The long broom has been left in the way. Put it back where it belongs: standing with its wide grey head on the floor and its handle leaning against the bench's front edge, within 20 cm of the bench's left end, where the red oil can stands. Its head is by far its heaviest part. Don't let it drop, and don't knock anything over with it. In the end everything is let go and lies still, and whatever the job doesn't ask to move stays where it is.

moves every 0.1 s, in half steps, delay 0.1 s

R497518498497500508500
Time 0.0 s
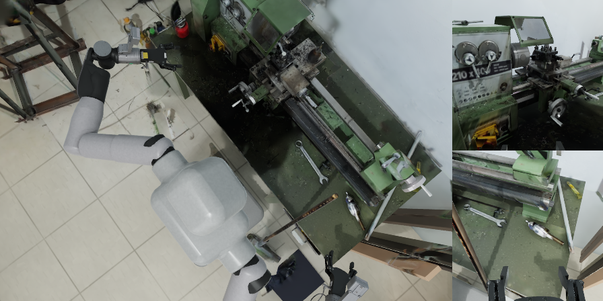C580 R601774205538558572587503451071e503764143 L456771389595528512513499401071e381747300

R494536498493500515500
R488566496486500524500e511450470
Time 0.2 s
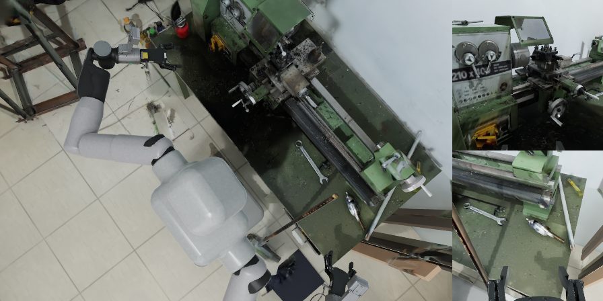C580 R600777205535561571587507451071e503762142 L456771389595528512513499401071e381747300

R483588492482500532500e517438465
R470614489478500534500
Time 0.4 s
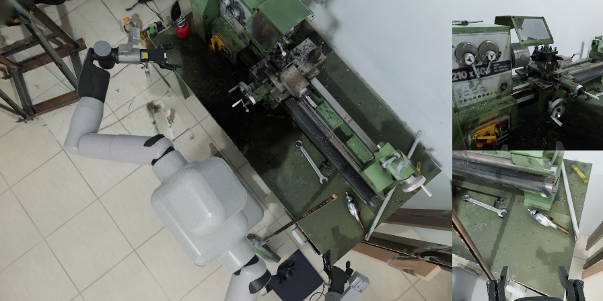C580 R600783205531567568586511450071e504759140 L456771389595528512513499401071e381747300

R466624491477500533500
R459624493479502527500
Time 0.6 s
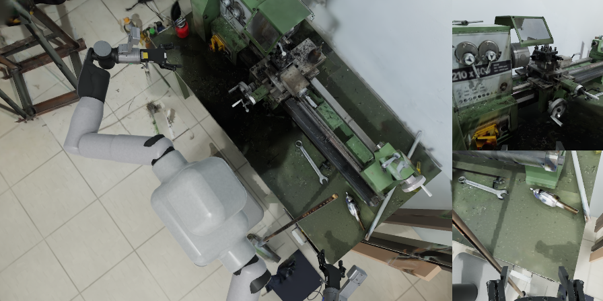C580 R596798203521577560584518448071e507754137 L456771389595528512513499401071e381747300

R457622494479502519500
R450622496480504512500e484496500
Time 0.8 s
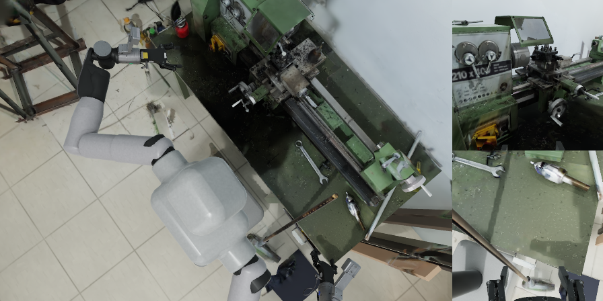C580 R593808202517581555582519446071e507754137 L456771389595528512513499401071e381747300

R447620499482506506500e475502506
R440618501484506500500
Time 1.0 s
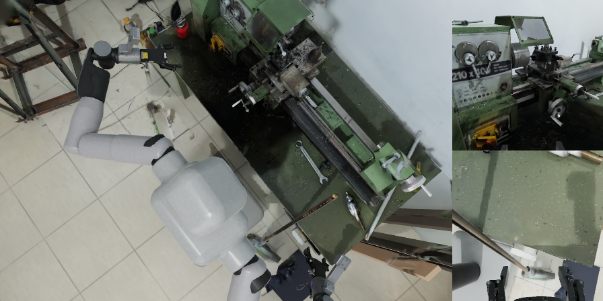C580 R588823201517587547580516442071e505754138 L456771389595528512513499401071e381747300

R439616503487506494500
R435612507490508490500
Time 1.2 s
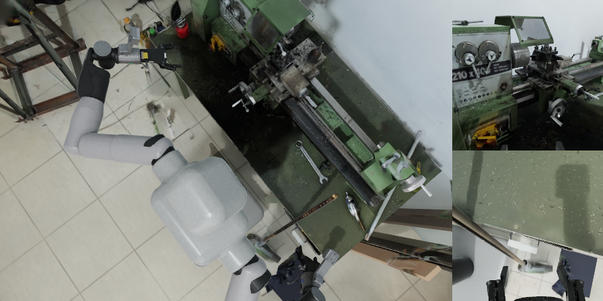C580 R583836200521589541579509440071e499755140 L456771389595528512513499401071e381747300

R434612512491510485500
R433612513492514481500
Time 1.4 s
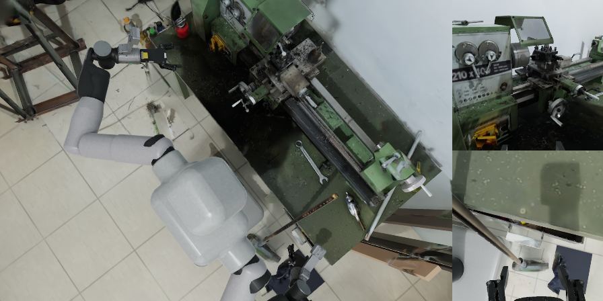C580 R578847200528589536578501437071e492757143 L456771389595528512513499401071e381747300

R432614512495514478500
R429614515499516476500
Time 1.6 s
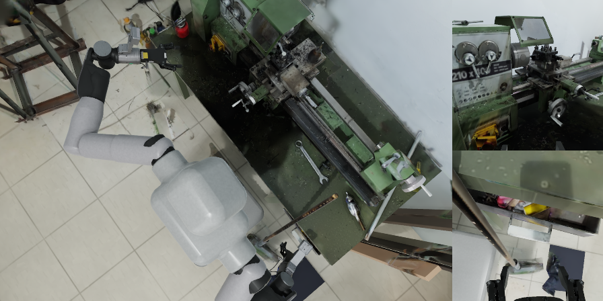C580 R574855201536587532575493434071e487759147 L456771389595528512513499401071e381747300

R429616515500518474500
R434614519504520472500
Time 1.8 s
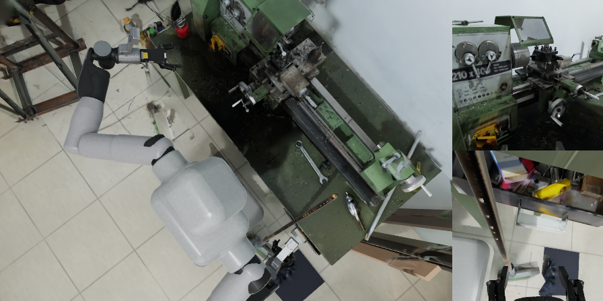C580 R568866202548583529570484430071e480762153 L456771389595528512513499401071e381747300

R440612521507522472500
R451602523510522477500
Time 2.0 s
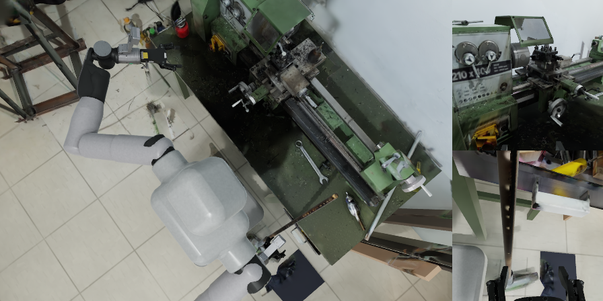C580 R562877203559576526563477425071e476767160 L456771389595528512513499401071e381747300

R460592525512522482500e528566545
R477574523514520486500e545560530
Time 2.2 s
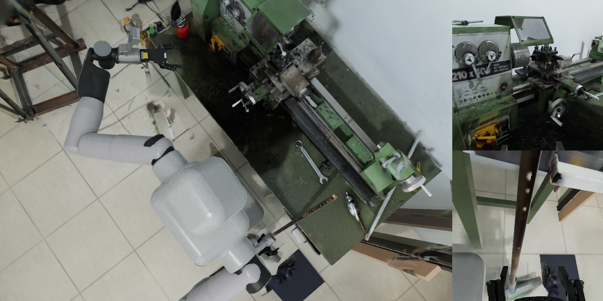C580 R557889205570568522551475418071e476774168 L456771389595528512513499401071e381747300

R481564523513512490500
R494546518512510492500
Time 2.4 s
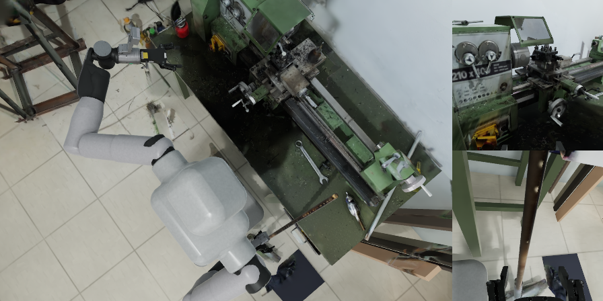C580 R555895206574563522546477414071e480780171 L456771389595528512513499401071e381747300

R495538516511510496500
R500524510507508498500e534524509
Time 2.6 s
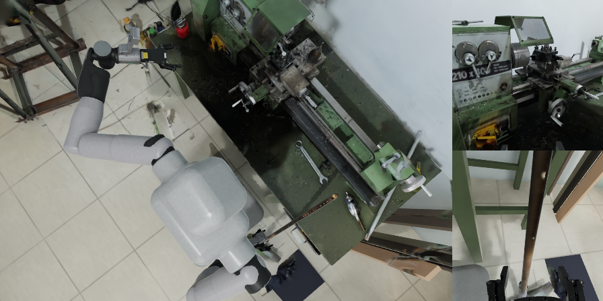C580 R554899208576561522542480412071e483783174 L456771389595528512513499401071e381747300

R501516508504506498500e534518496
R503508510
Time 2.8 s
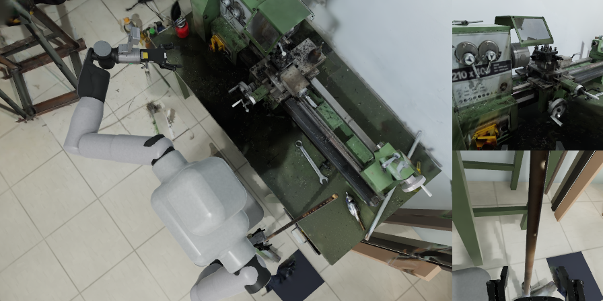C580 R554900208577560521540481410071e485785175 L456771389595528512513499401071e381747300

R502504507
hold
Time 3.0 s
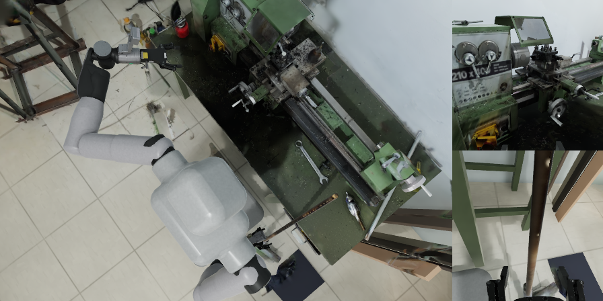C580 R554901209577560521540481410071e486786175 L456771389595528512513499401071e381747300

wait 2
R514506501
R526514503
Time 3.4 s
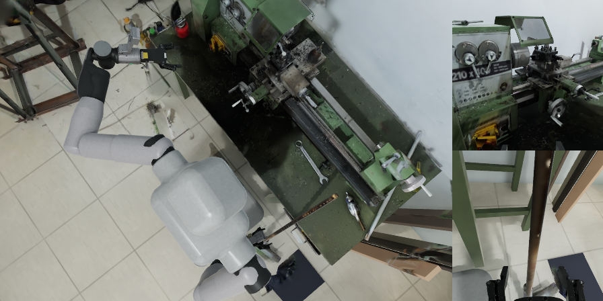C580 R555901209577560521540481410071e487786175 L456771389595528512513499401071e381747300

R544526509
R554536512501500498500
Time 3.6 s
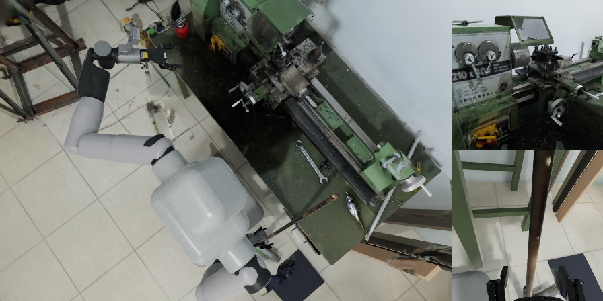C580 R558904209577561521540481410071e491789177 L456771389595528512513499401071e381747300

R554532515501500496479e561534526
R546528513500500497479e555526524
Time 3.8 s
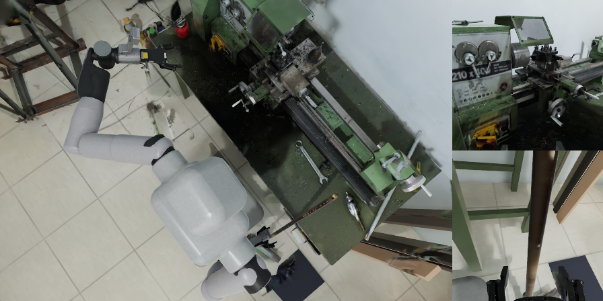C580 R564907210578559521539481410063e496792180 L456771389595528512513499401071e381747300

R530520514500496500473
R520512511500498500483
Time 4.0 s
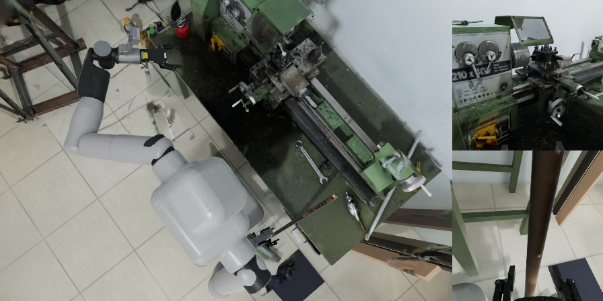C580 R566909211578559521540481410048e499794181 L456771389595528512513499401071e381747300

R509506505500500500460
R503502502500500500463
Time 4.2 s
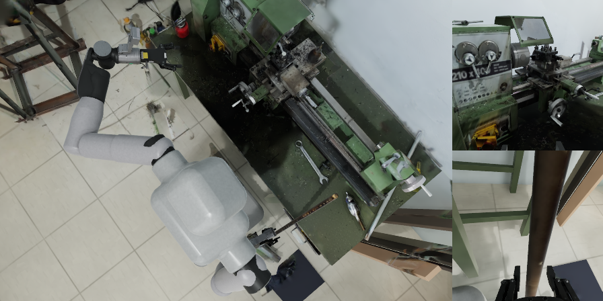C580 R568910212578559522540480410023e501795182 L456771389595528512513499401071e381747300

R499500502500500500477
R499500502500500500484
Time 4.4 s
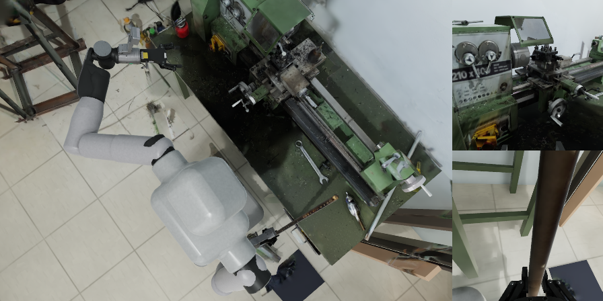C580 R568910212578559522540481410017e501795183 L456771389595528512513499401071e381747300

R499500502500500500484
R499500502500500500484
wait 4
R495496491503500500490 L513488493
R488492483504500498490 L527476486502500497500
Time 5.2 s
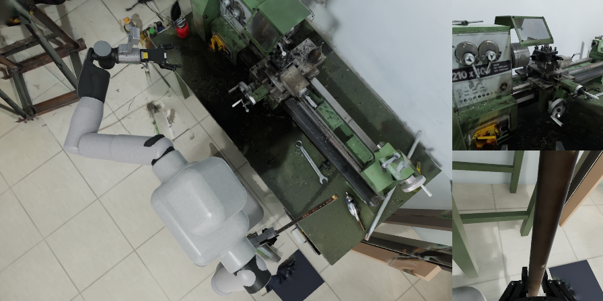C580 R568910212578559522540481410017e501794182 L457770389595528512513499401071e381747300

R485484465508500496490 L545458472504502495500
R483480454509500495490 L554446464503504492500e494488482
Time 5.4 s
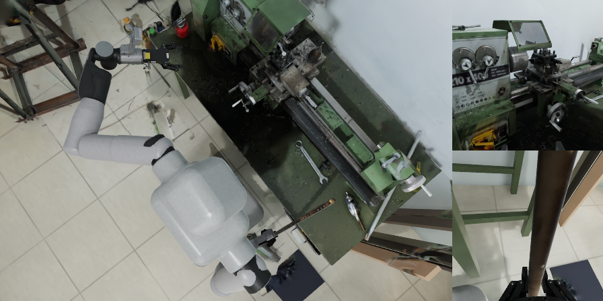C580 R566909210578557524540484410017e500794181 L462767387596527512513500401071e381747298

R483478438509500495490 L564434454503508492500e494486485
R485478429512500497490 L567434448504510495500
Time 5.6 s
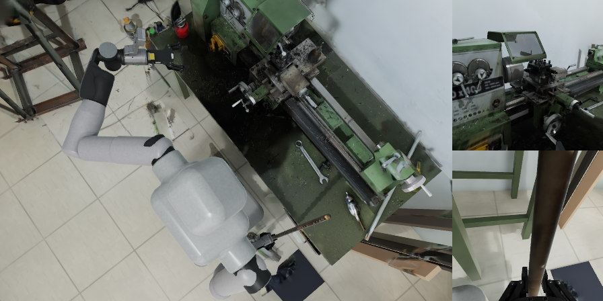C580 R564906205579555527540487409017e499793178 L468760382597523510511501401071e381746297

R492476427512500497490 L572426442502514494500
R497474426511500499490 L571422439502516494500
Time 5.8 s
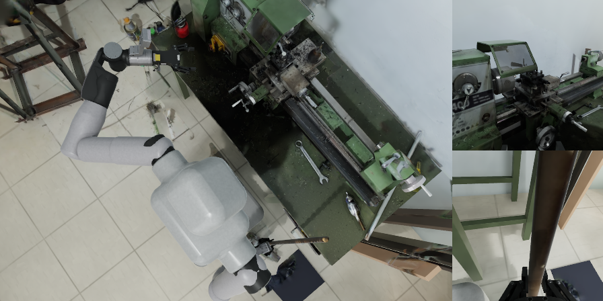C580 R563904198580553530540492409017e499791175 L475752377598521506506501400071e380745297

R506462425510492500490 L569420435502518494500
R513450426508484499490 L568418431501522496500
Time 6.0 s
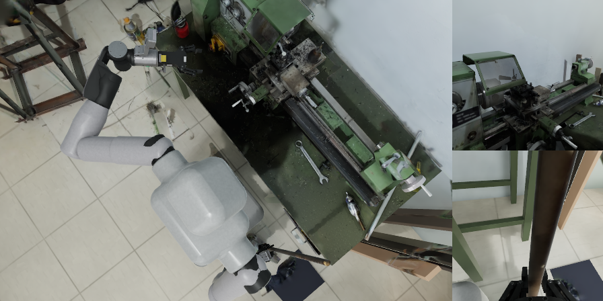C580 R562901192578552534542496409017e499789171 L482744370598519500500501400071e381745298

R525422423506474499490 L559424435501524496500
R530404424506466499490 L551430439501524496500
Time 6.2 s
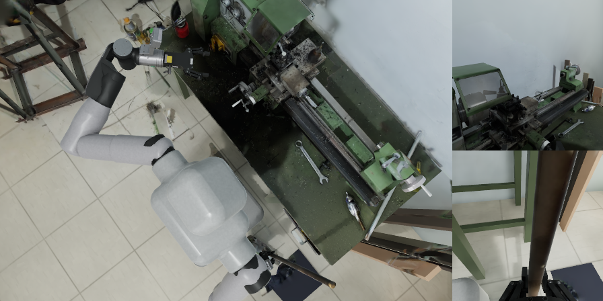C580 R565895185575551542549499413017e500783162 L489736363598517492492501400071e381744301

R528394430503460500490 L543438442498522496500
R526396439500456500490 L539444447500522497500
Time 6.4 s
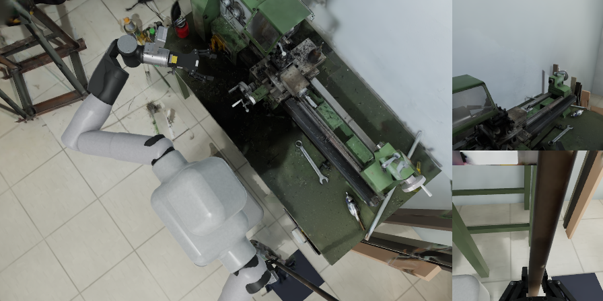C580 R567884178568550553561501421017e502775152 L493730358597516484484499401071e382744305

R524398460500454500490e531422432 L534448451500520497500
R524400473500456500490e529428447 L531450451497520498500
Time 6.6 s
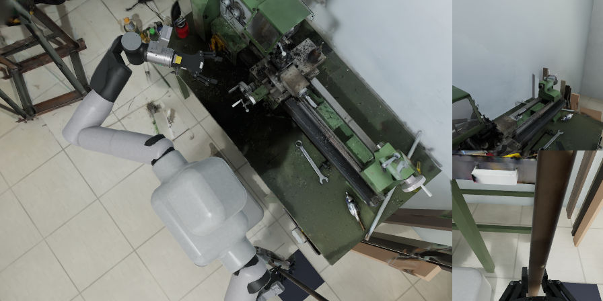C580 R569874174558551564573502432017e505767145 L497724352596514477477499403071e382743310

R523404493501458498490 L530452450497522498500
R520410511500456500490 L530452450497522498500
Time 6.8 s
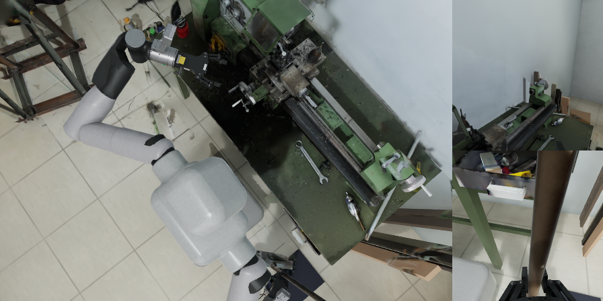C580 R571865173548550572583503444017e509760140 L500719347594513469469497405071e384742314

R515414535502454501490 L528452448497522498500
R513416548502454501490 L528452448498524496500
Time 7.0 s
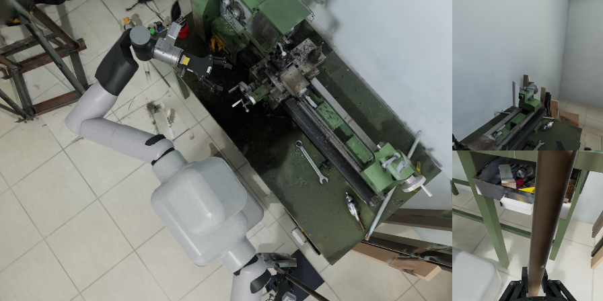C580 R572856176535550579591504458017e515753136 L503714342592512462462496408071e385741319

R516416564503456502490e545444482 L525452449497524498500
R517418572503456502490e544450486 L525452449495524496500
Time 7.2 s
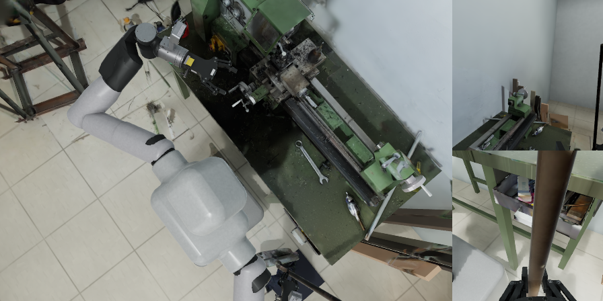C580 R574848182521550584596505473017e520748134 L505710337588510453454495411071e388739324

R517416578503456502490 L524452447495524496500
R519416582503454502490 L524454447495524496500
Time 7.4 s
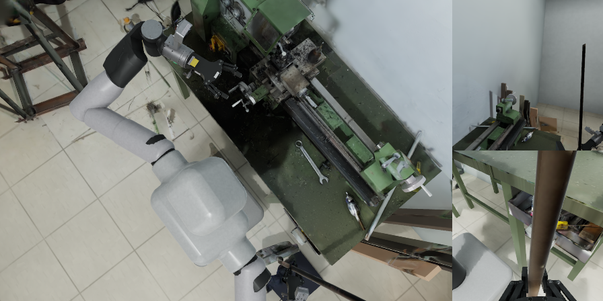C580 R575842188511550586599506484017e523744134 L507706332585508448448494415071e389737327

R505420583503454502490e546474500 L524454447494524495500
R497424582503456502490e533488503 L522456446494524495500
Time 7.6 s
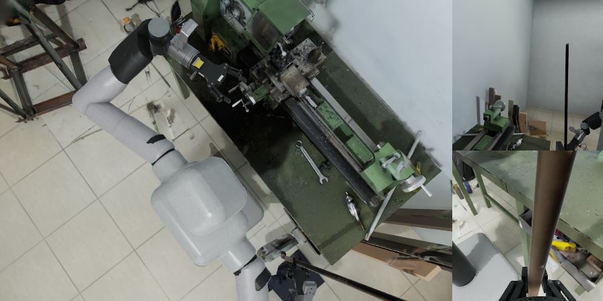C580 R576834196496550587600508500017e530740133 L509701327580505440440493420071e392735332

R472432577503456502490 L524456445494524495500
R449438577503454502490 L524456445494524495500
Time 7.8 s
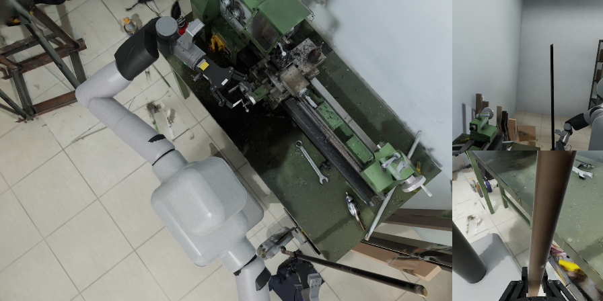C580 R574826206478549585598509520017e534738134 L512695320573501432432492427071e397732338

R417452569501458506490e503496500 L521460448494522495500
R401458564501460506490e488504498 L520462449494520495500
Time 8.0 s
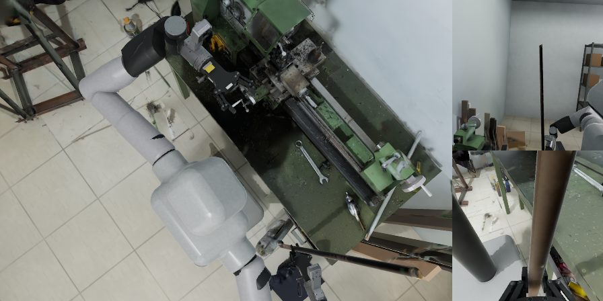C580 R565822212464549579593512535017e535737134 L514690314567498426426491433071e400730342

R399456566505464504490 L519466454492518494500
R404452569506466502490 L519468454492518494500
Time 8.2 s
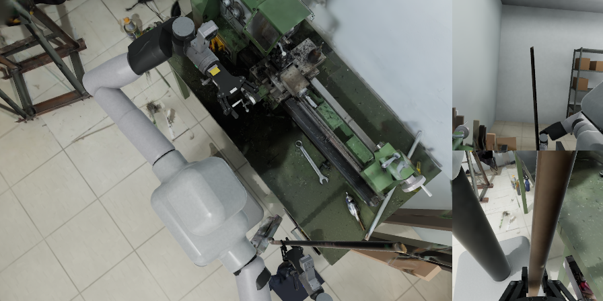C580 R555818218453548574588513547017e534737134 L516686309562494422422492439071e404727345

R409448573503466502490 L519472457492516497500
R415442578505464504490 L519472457492516497500
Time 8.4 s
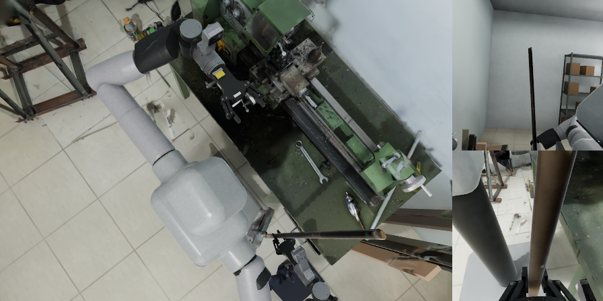C580 R546814225445547568581514556017e537736134 L518683305557491418418491444071e407725347

R434432586506464502490e562506521 L517472460492516494500
R448428591506466502490e585502534 L517476460492514494500
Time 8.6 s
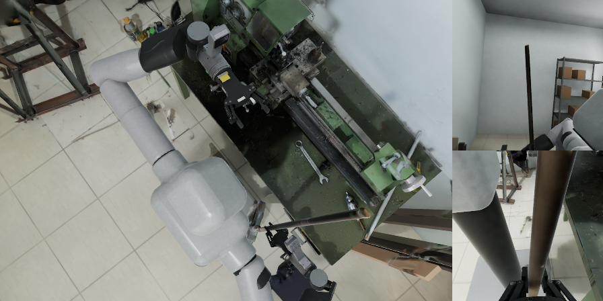C580 R540809231438546564576514564017e541736136 L519681301553488416415492448071e410723349

R457424596508466499490 L517478462492512497500
R461422597510466497490 L517478462492512497500
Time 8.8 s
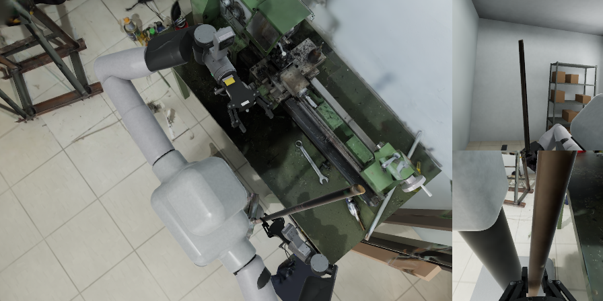C580 R535800244430544556567513573017e554734142 L521677297548483414412492453071e414721352

R463432583507470498490 L515480468494510495500
R463442573504472498490 L512484472494508495500
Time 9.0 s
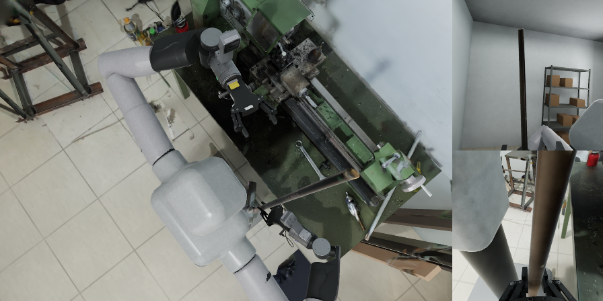C580 R532793253425543551560510580017e566728150 L523675293544480413410493456071e417719353

R464454561503476500490 L511486476494508495500
R466460555504478498490 L511490476494508498500
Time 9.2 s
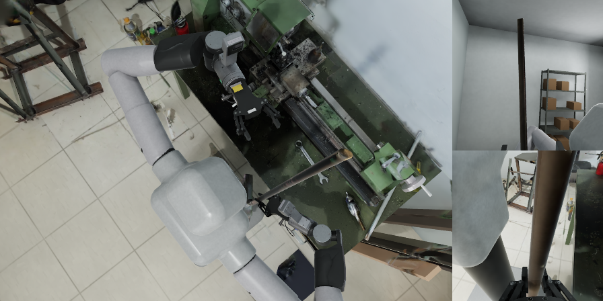C580 R529789259422542546555509583017e574723158 L523673291542478412410493458071e419718354

R472470544503484500490 L509490482496506499500
R473474537503486500490 L508492486497504498500
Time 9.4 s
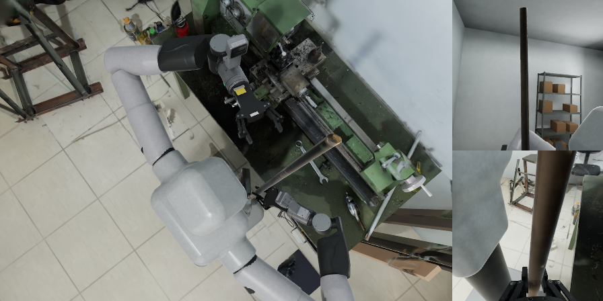C580 R526786264420543542549508587017e579719166 L524672289540476411408493461071e421717355

R479482524500490500490 L507494491
R484486518502494501490e511508519 L505496494
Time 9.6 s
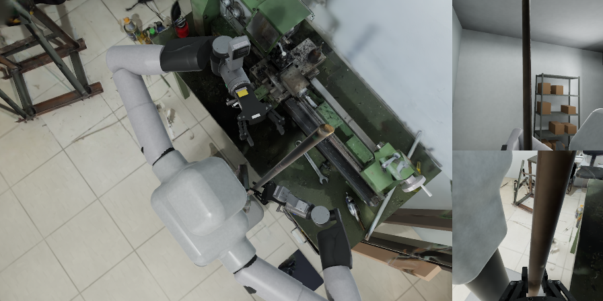C580 R524783268418543538545507589017e582717172 L525671288539475411408494462071e423717356

R493492509e503514502 L501498496
R496494502
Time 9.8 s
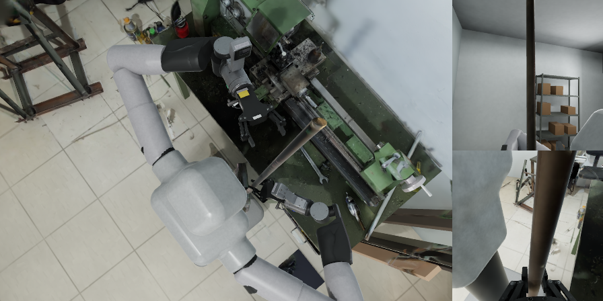C580 R523783269418543538544507589017e583717173 L525671287539475411408494462071e423717356

R498498499
hold
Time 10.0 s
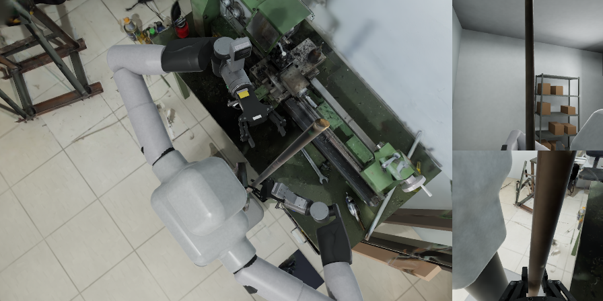C580 R523783269418542538544507589017e583718173 L525671287539475411408494462071e423717356

R497496500
R497496500
R497496500
R497496500
hold
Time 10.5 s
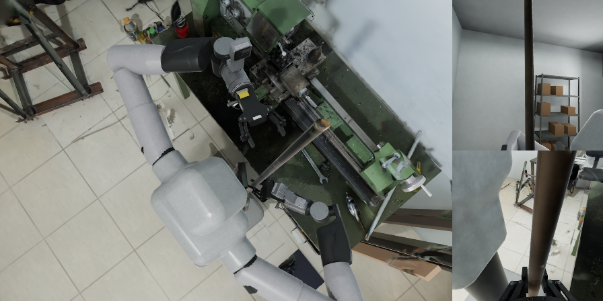C580 R523783269417542538544507589017e583718173 L525671287539475411408494462071e423717356

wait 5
L506496487
L512494472
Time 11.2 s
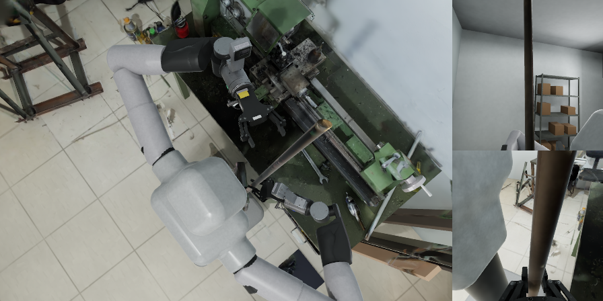C580 R523782269417542538544507589017e583718173 L526671287539474411408494461071e424716356

L520490449
L527486434
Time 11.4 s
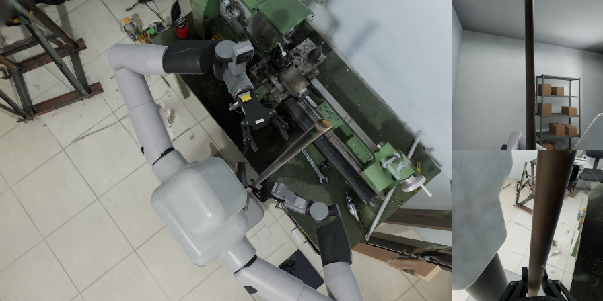C580 R523782269417542538544507589017e583718173 L528670282539474412408493461071e427714357

L521486438501504498482
L515490448501504498482
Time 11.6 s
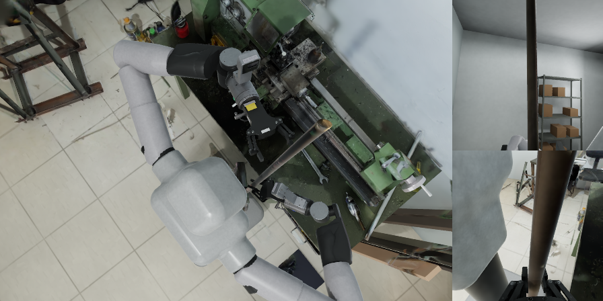C580 R523782269417542538544507589017e583718173 L531668276538474411408494462065e431712358

L512492466503500500471
L507496475503500500480
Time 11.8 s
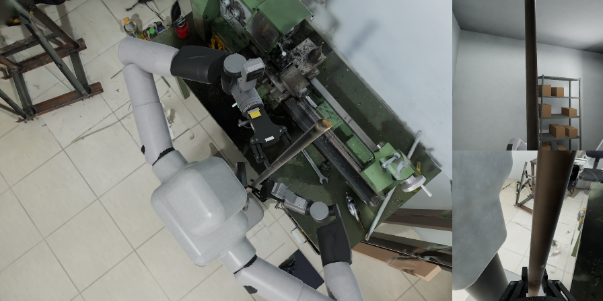C580 R523782269417542538544507589017e583718173 L532667272538475411408494462047e434710358

L502498488500500500460
L501500496500502500462
